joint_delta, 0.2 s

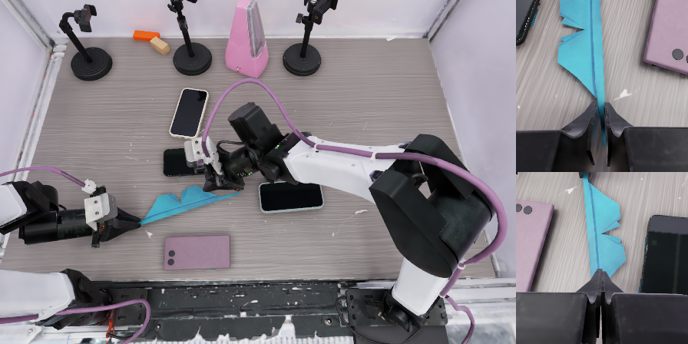R joints 44 112 66 -1 -48 -39, 243 90 71, -21 84 -49, 97 23 -1, 0. L joints 29 90 27 -50 59 113, 174 256 26, 25 -84 -48, -95 -30 3, 8. Camera 15 -13 709, 38 -1 -92, 0 -100 1

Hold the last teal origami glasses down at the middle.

R516592518673444573500 L496516492517496503493
